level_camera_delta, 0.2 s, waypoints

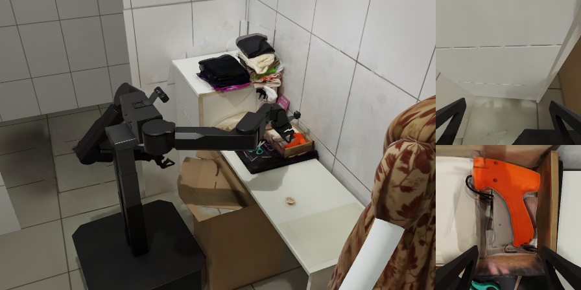R 329 1142 1736, 32 94 13, 38 0 -93, 73. L -279 1443 1977, 72 52 46, 45 15 -88, 100. Base. Camera 1239, 0 56 83, 100 0 0

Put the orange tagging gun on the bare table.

R502499501500499499501 L500500500
